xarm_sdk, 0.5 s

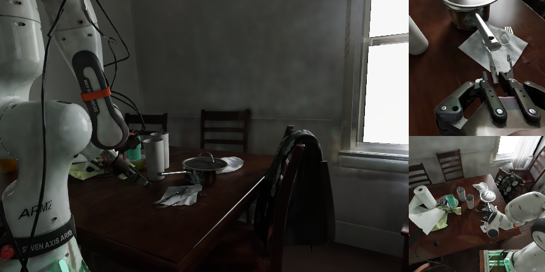R 372 186 82, 70 -6 -72, -17 -98 -8, 28. Camera -128 -609 430, 70 69 -20, 70 -72 -5
arm.set_servo_cartesian([372.1, 186.2, 82.1, -173.3, -43.9, -14.5])
arm.set_gripper_position(267)

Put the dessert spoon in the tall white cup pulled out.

arm.set_servo_cartesian([355.6, 170.6, 49.8, -178.8, -43.5, -2.9])
arm.set_gripper_position(264)
